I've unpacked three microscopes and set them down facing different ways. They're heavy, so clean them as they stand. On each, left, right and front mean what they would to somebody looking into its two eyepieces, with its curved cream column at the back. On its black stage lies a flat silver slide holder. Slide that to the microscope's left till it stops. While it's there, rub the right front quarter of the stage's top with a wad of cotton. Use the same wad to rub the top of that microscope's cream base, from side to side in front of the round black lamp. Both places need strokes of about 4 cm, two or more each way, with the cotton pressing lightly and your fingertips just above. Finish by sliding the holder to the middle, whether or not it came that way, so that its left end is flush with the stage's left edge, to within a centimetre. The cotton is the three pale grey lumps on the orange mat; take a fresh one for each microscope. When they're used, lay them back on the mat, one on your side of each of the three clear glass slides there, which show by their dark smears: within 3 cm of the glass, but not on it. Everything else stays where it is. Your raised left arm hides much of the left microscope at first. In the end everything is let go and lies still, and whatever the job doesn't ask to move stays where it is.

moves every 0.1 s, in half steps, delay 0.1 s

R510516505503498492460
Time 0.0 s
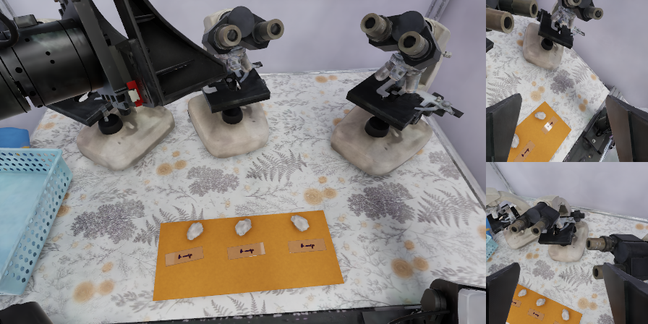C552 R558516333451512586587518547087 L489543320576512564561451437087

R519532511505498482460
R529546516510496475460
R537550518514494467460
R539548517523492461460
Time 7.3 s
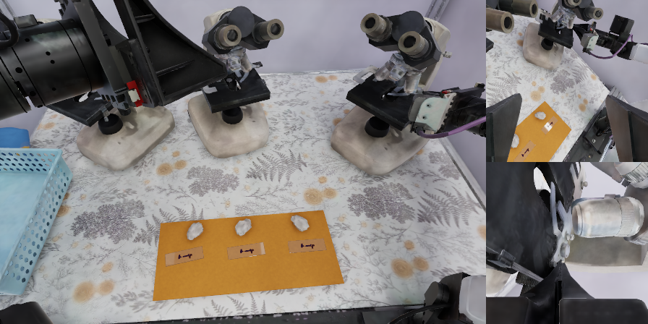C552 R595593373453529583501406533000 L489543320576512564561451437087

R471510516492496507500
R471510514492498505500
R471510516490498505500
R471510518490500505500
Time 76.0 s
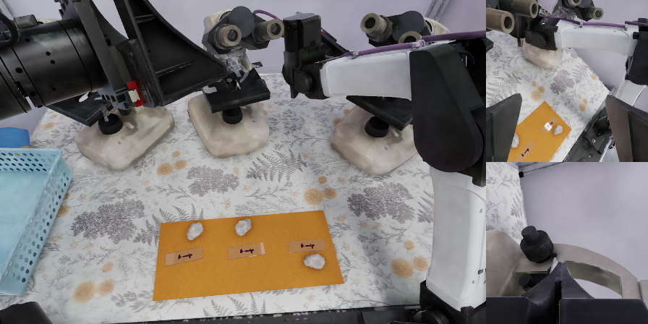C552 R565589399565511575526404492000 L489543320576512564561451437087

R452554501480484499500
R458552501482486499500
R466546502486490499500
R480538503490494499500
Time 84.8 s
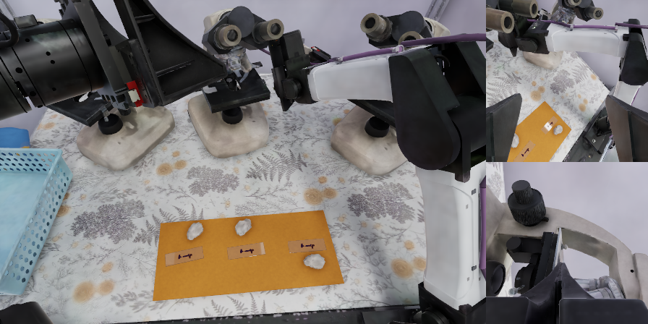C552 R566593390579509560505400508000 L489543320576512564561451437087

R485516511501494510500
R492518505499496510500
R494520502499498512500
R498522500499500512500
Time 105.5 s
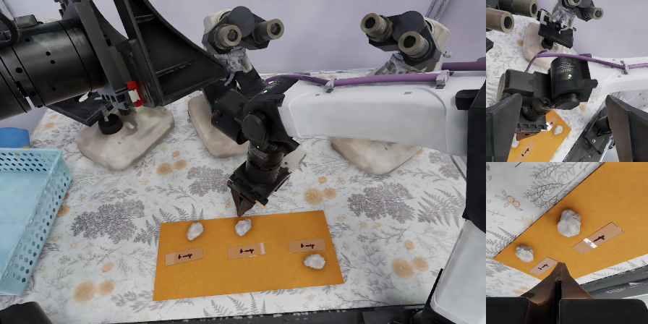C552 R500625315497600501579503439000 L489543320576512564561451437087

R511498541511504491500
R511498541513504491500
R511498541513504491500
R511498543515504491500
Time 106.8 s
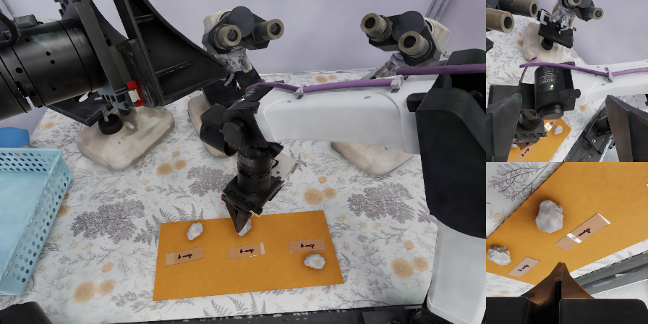C552 R500628310504600491582492443000 L489543320576512564561451437087

R513492553522506497500
R509492545520506497500
R506492530516502499500
R503492518510500499500
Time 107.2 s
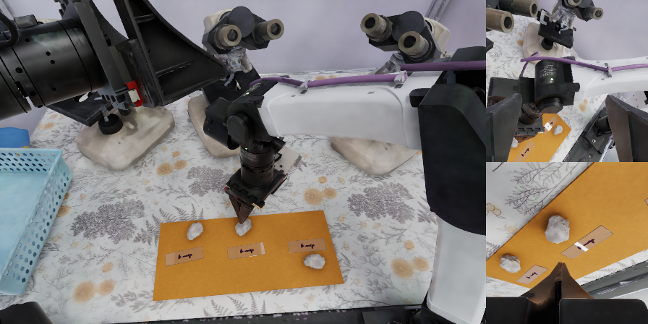C552 R501628316505600498580494440000 L489543320576512564561451437087

R501492508506500500500
R500494502
hold
hold
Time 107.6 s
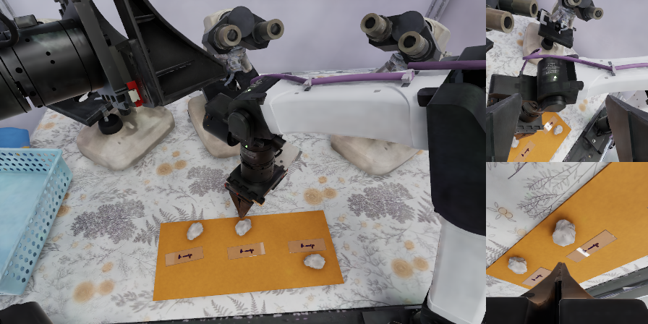C552 R501627317505600501580497440000 L489543320576512564561451437087

R500502496
R500502496
R500502496
R500502496
R500502496
R500502496
R500502496
R500512496498502500540
R502520496498504500540
R502530496498504500540
R504542496498506500512
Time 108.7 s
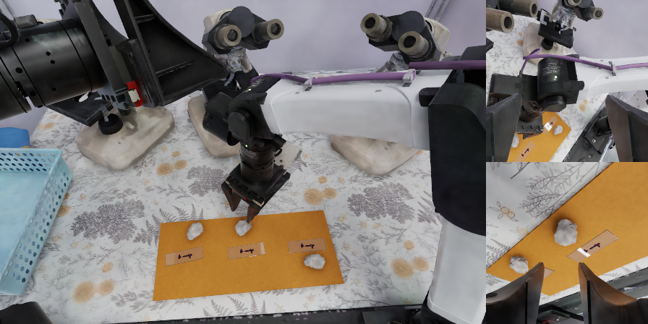C552 R501627318504600502580498440041 L489543320576512564561451437087

R506548494496506498509
R506550494496506498500
R504548496496506498500
R506548494496506498500
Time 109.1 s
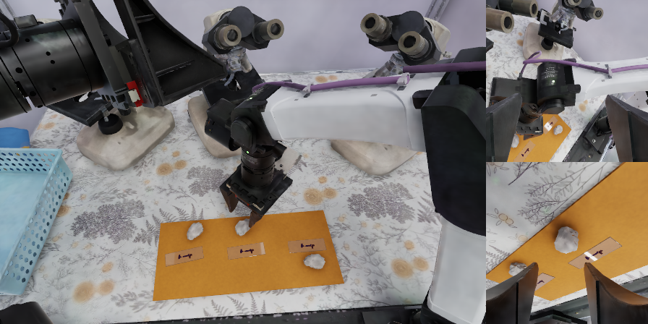C552 R501631318503600503579499439050 L489543320576512564561451437087

R506548494494504496500
R508550493494504496500
R508550493494504494500
R511552491494504494500
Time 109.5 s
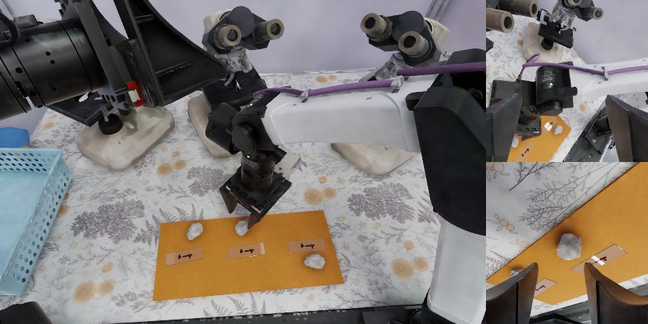C552 R500633318502600504579500439050 L489543320576512564561451437087

R511546491492504494500
R511542491492504494500
R511536491492504494500
R511534491492504494500
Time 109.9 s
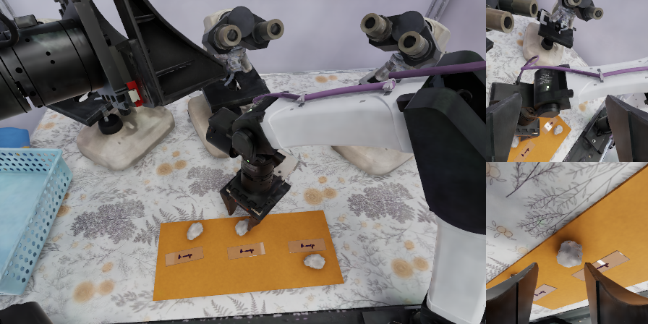C552 R500635318502600504579500439050 L489543320576512564561451437087

R513532489492504494500
R513532489492502494500
R513528489494502494500
R508518493
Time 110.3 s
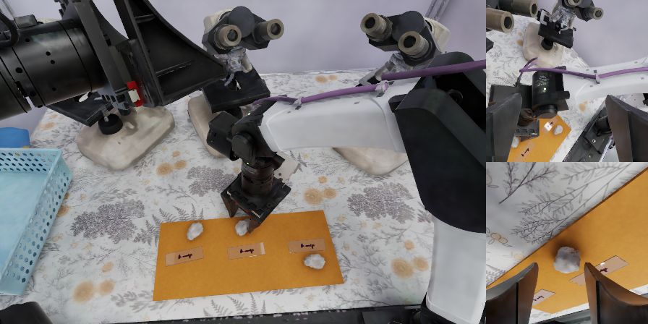C552 R502638317505600501579497438050 L489543320576512564561451437087

R502506498
hold
hold
R498498500500500500460
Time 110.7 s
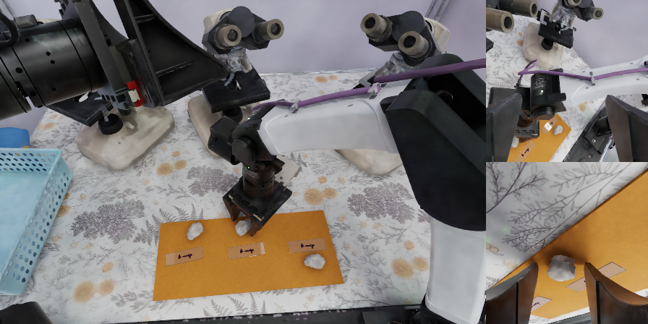C552 R502639317505600501578496438050 L489543320576512564561451437087

R500498500500500500460
R500498500500500500460
R500498500500500500477
R500498500500500500478
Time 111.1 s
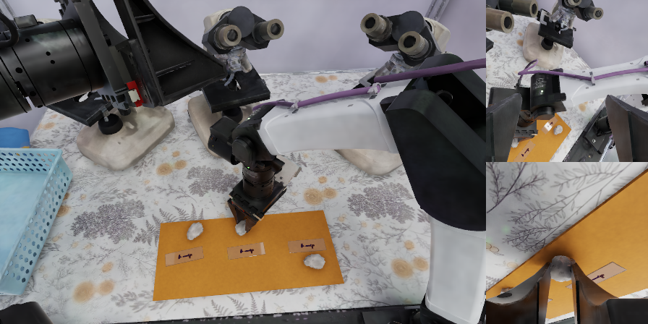C552 R502639317505600501578496438023 L489543320576512564561451437087

R500498500500500500478
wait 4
R498472502
R498446502502498502490
R499436510510494503490
R499430520518490505490
R502434528526486506490
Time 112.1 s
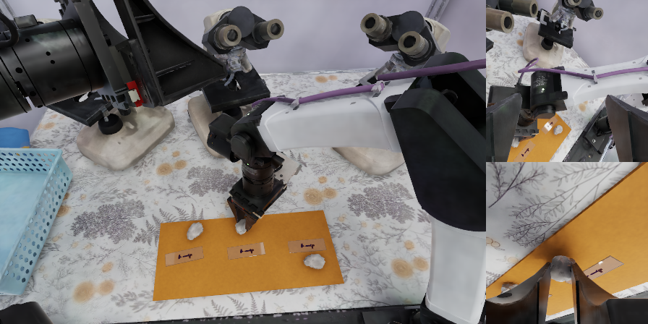C552 R502636317506600501578496438023 L489543320576512564561451437087

R506440534532482506490
R507448541536480504490
R509454543538478504490
R511460545540476503490
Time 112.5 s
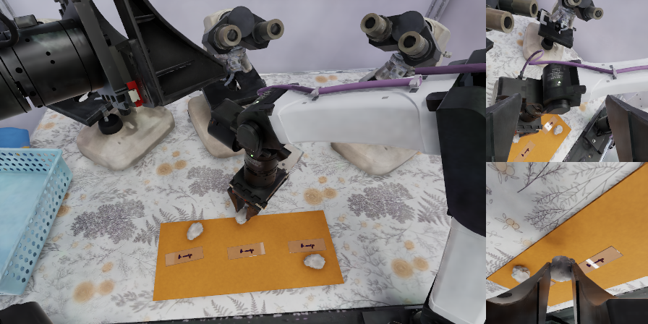C552 R502629321501599513582506443023 L489543320576512564561451437087

R513462547542476503490
R513458553546474505490
R510452557550474505490
R508446563554472505490
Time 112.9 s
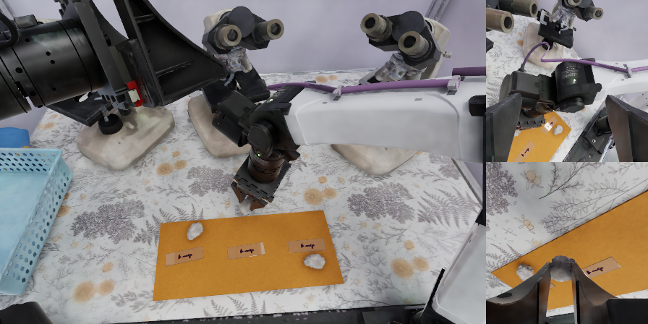C552 R504626324498597525586514452023 L489543320576512564561451437087

R506442568558470508490
R506440570560470508490
R507438573562470508490
R503434576564470508490
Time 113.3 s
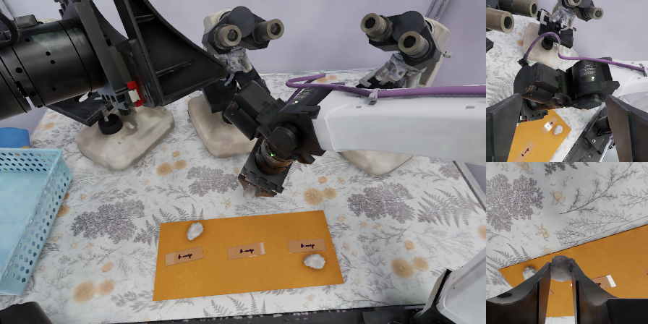C552 R507621331489589545591527469023 L489543320576512564561451437087

R499430576566470508490
R499428576566470508490
R497424576568470508490
R497420576568470508490
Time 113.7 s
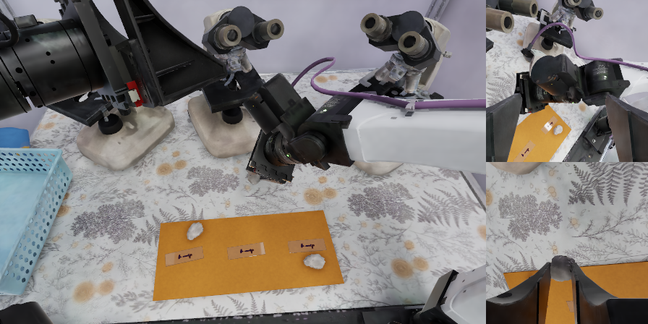C552 R508617337480578559593534486023 L489543320576512564561451437087

R495418574568470508490
R494418568563472510490
R490420561559474510490
R487422551553476511490
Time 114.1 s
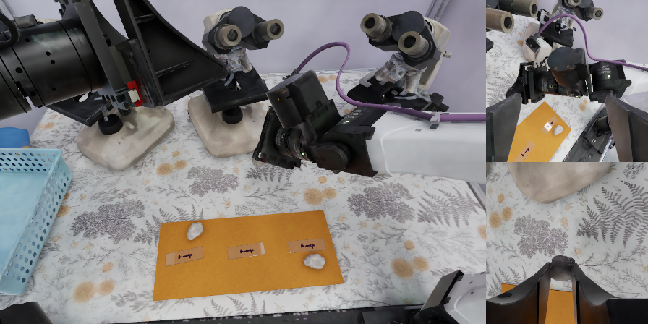C552 R511612346470561573593537507023 L489543320576512564561451437087

R485424545549476511490
R485426541547478511490
R488428537545480511490
R488428535545480511490
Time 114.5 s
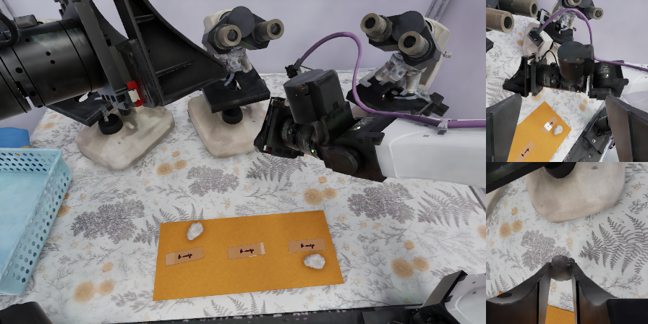C552 R511609351463551578591537519023 L489543320576512564561451437087

R488428533545480511490
R488426533545480511490
R488424533545480511490
R488422531545480511490
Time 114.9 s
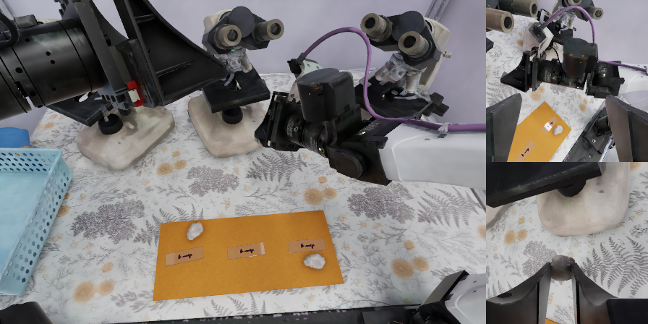C552 R511605356456539581588536531023 L489543320576512564561451437087

R490426529545480511490
R490430527546480509490
R490432525544480509490
R488434527544482507490
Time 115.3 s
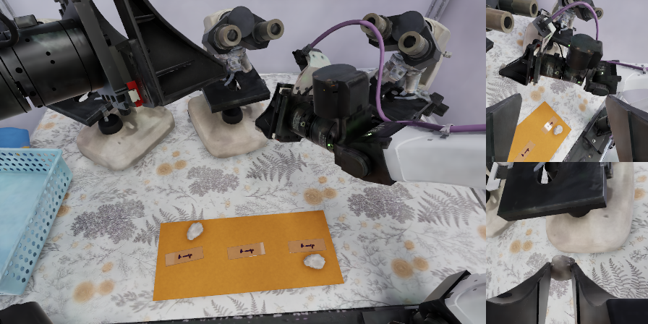C552 R511601359450529582585534540023 L489543320576512564561451437087

R488438527544482507490
R488446525544482505490
R490448523544482505490
R488444523544482505490
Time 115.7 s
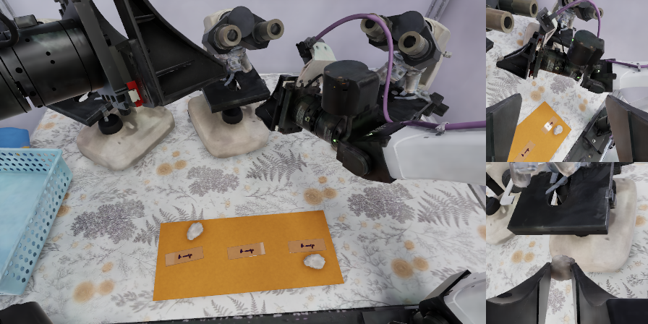C552 R511597364444517581581529550023 L489543320576512564561451437087

R488442523544482505490
R486440523546480505490
R486440523546482505490
R482440525550480505490
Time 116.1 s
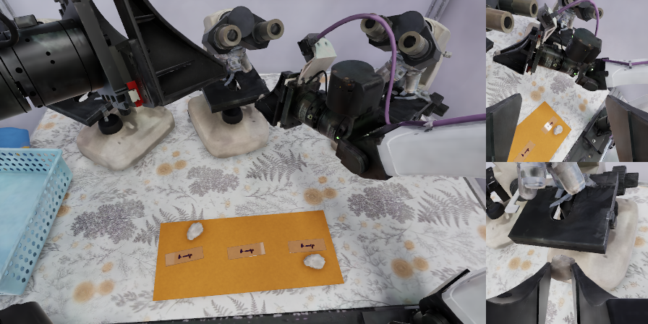C552 R511595367438508578577524559023 L489543320576512564561451437087

R478438525552480505490
R481436521546484505490
R481434521546486505490
R479428519546488505490
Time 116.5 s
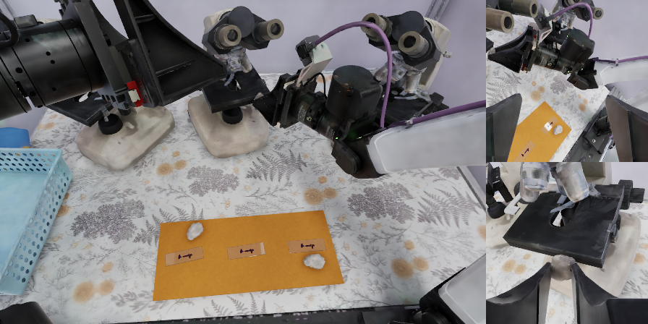C552 R509597370433501574573517566023 L489543320576512564561451437087

R479428523546488505490
R480436525544488505490
R482436525544488505490
R484434523542490505490
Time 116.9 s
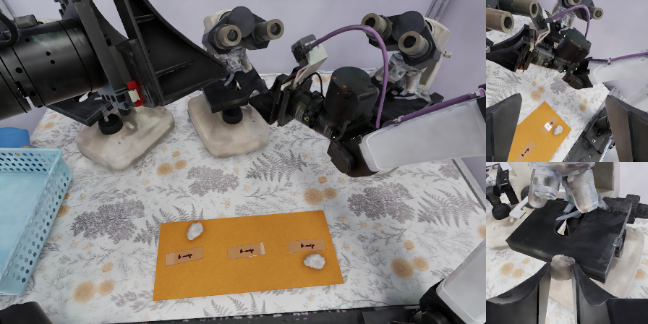C552 R507596372428496570569512571023 L489543320576512564561451437087

R484434525540496505490
R486434523536500504490
R488432523532504506490
R490432523530504506490
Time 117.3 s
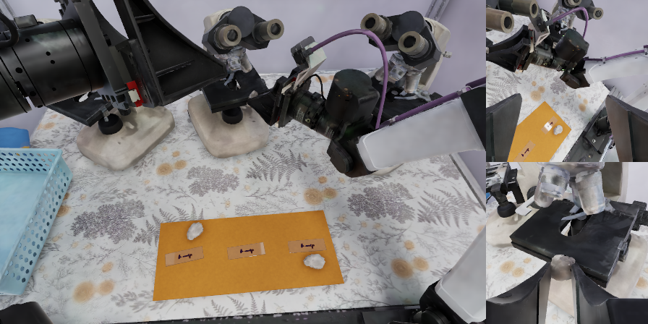C552 R506597372425493566565508575023 L489543320576512564561451437087

R490432523530506506490
R490432523530506506490
R490432523530506506490
R492432526530506506490
R492432526530506506490
R492432526530506506490
R492432524530506508490
R492432524530506508490
R490432523530506508490
R500500500500500500490
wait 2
R500494502
R500494502
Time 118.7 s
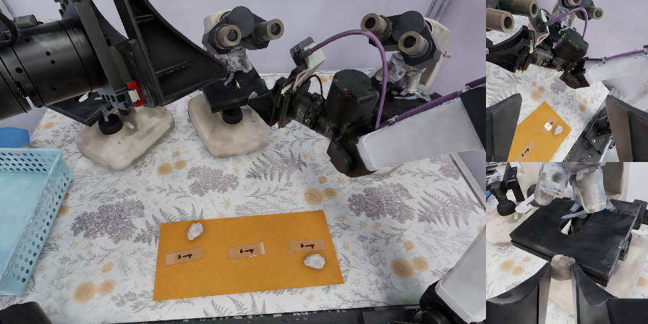C552 R506597372425493566565508576023 L489543320576512564561451437087

R503490492
R507484480
R507468480512502503490
R509448483520504505490
R504424496530506508490
R502410502537506510490
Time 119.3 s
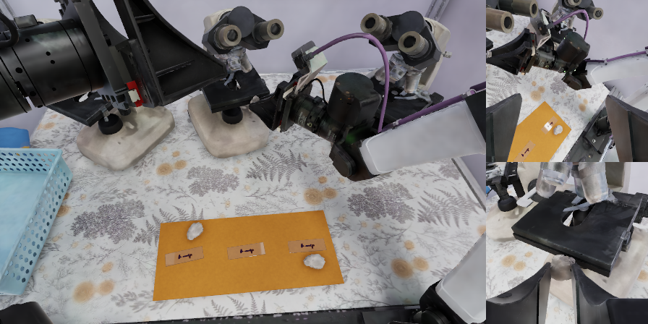C552 R507597370425494566565508575023 L489543320576512564561451437087

R499420512534506508490
R495430516530504508490
R493440520526504506490
R493442518524502506490
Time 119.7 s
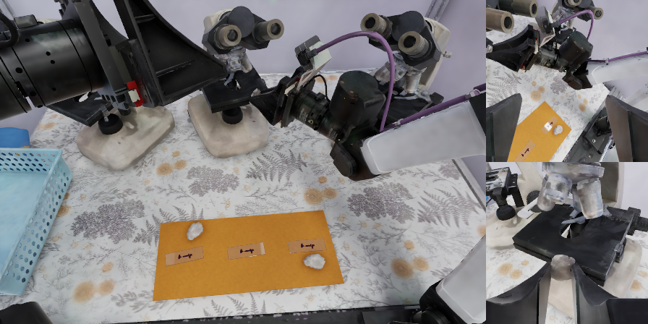C552 R508593371426489566566505575023 L489543320576512564561451437087

R491450521522502505490
R491458521518502505490
R490460525518502505490
R490458523518502505490
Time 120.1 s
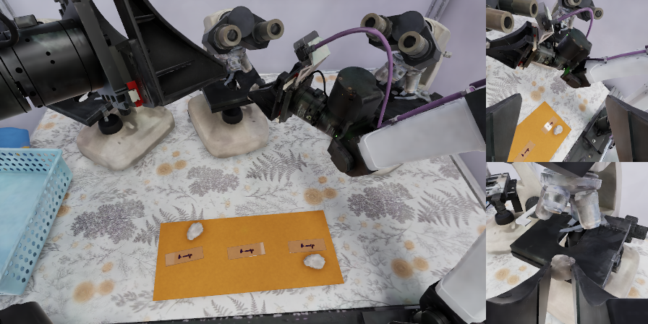C552 R507592373426487566566504575023 L489543320576512564561451437087

R493458522518504505490
R495456522518504505490
R497456522518506505490
R497456522518506505490
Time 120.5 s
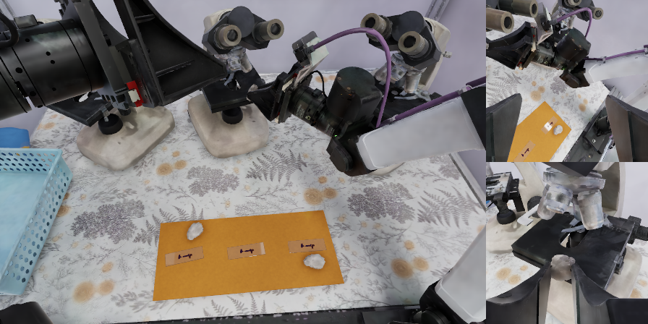C552 R506593372425487565565504576023 L489543320576512564561451437087

R497456522518506505490
R497456522518506505490
R497456522518506505490
R497456522518506505490
R497456522518506505490
R497456522518506505490
R497456522518506505490
R497456522518506505490
R497456522518506505490
R500500500500500500490
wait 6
R505490492
R507482482
R509466485510504503490
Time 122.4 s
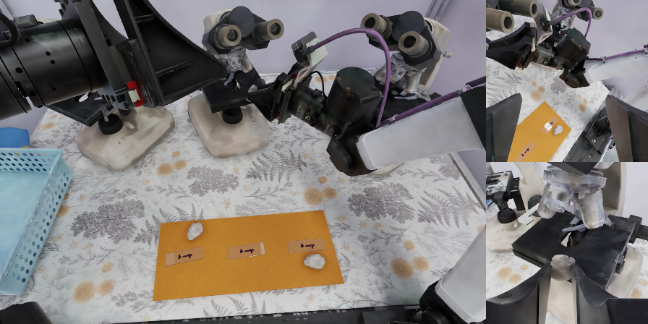C552 R506593372425488565565504576023 L489543320576512564561451437087

R511446489518508505490
R508442495520508507490
R506450494518506505490
R503460492514504505490
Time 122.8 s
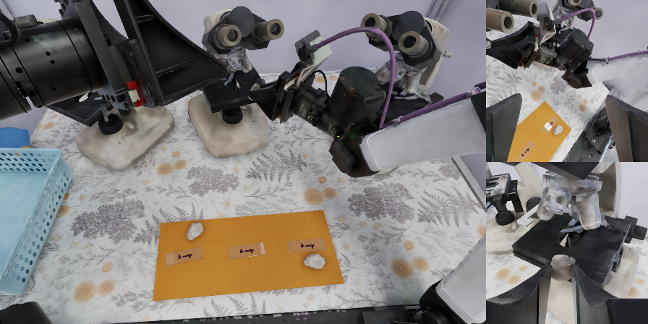C552 R507591372426487566567503574023 L489543320576512564561451437087

R501464490514502503490
R501464490514500505490
R501464490514500503490
R501466490512500505490
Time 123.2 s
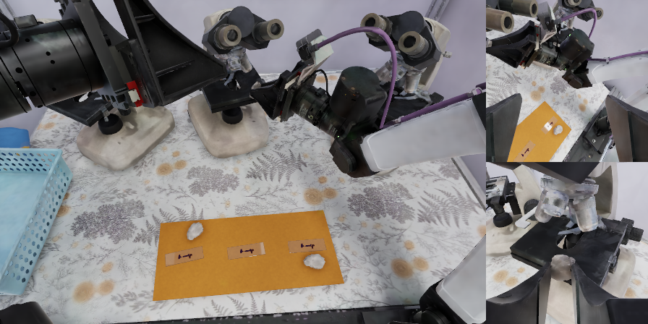C552 R508590372427485567567502574023 L489543320576512564561451437087

R501474492508500503490
R500488496
hold
R498510500
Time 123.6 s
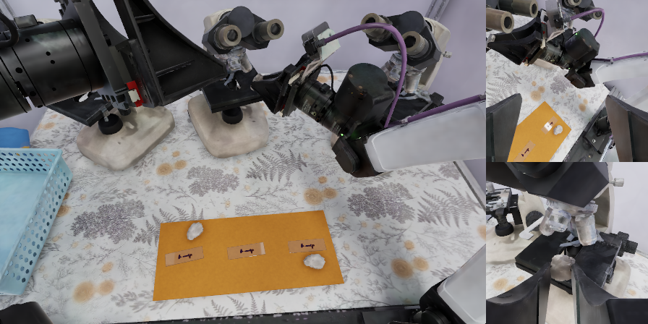C552 R508585371428480566568499574023 L489543320576512564561451437087

R498510502
R498510502
R498510502
R500510502
R500508502
R500508502
R500508502
R500508502
R495508510
R493508520
R490506527
R488496533
R486488529
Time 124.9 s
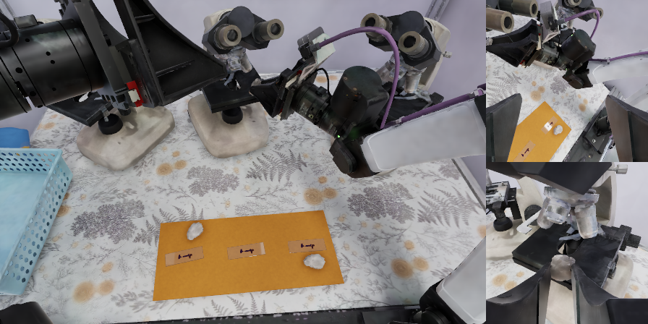C552 R507589373427484567568501574023 L489543320576512564561451437087

R488490523
R491502515
R493506512506500502490
R494502508508500505490
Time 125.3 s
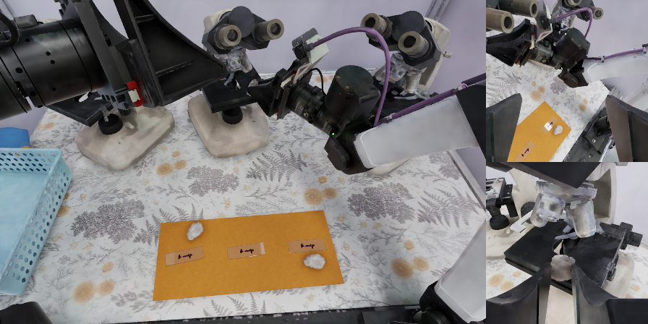C552 R506591375427484567568501574023 L489543320576512564561451437087

R494512504506500502490
R496514504
R498518504
R503518514
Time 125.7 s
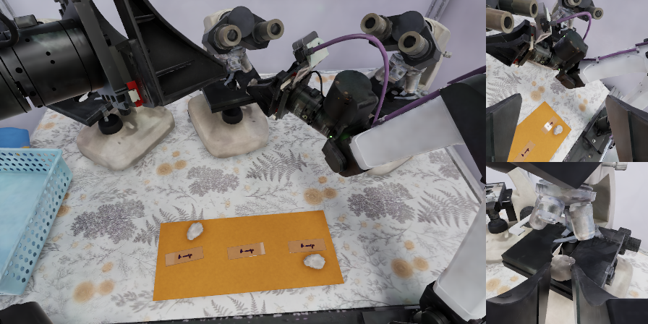C552 R506591376428480566568499574023 L489543320576512564561451437087

R508516525
R515516543
R520516561
R524516566494498498490
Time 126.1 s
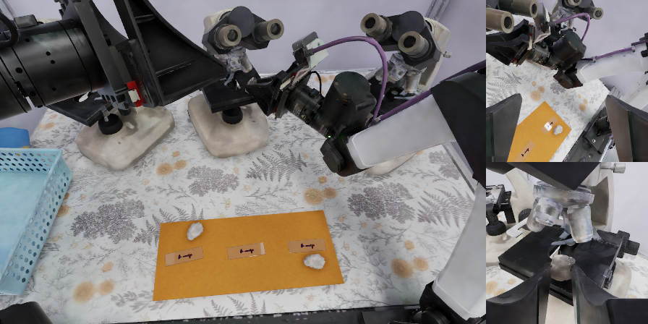C552 R506591379428478566568498573023 L489543320576512564561451437087

R524516558492498497490
R509518523492496497490
R496518496490496497490
R484518467490496497490
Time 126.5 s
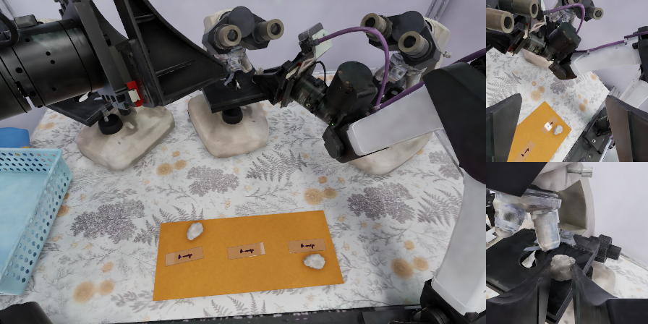C552 R510591385429478567569497573023 L489543320576512564561451437087

R475518446490496497490
R478518440490496497490
R476518442490496497490
R490518475492496497490
